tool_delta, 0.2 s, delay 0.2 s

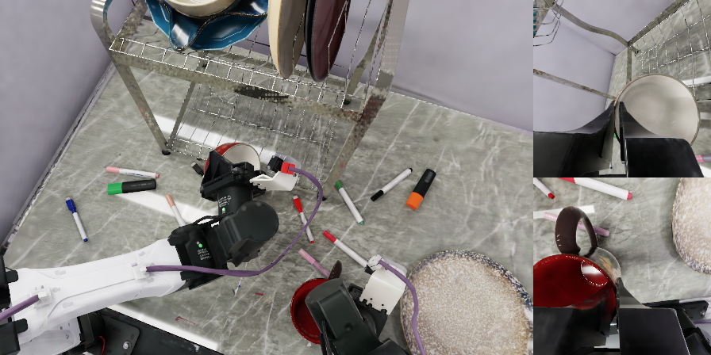R 149 667 -27, 25 88 40, 90 -7 -42, 7. L -83 566 244, -9 13 99, 61 79 -5, 8. Camera 760, 0 94 34, 100 0 0

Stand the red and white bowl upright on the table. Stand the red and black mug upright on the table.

R512470489504512508493 L469514453479497470492
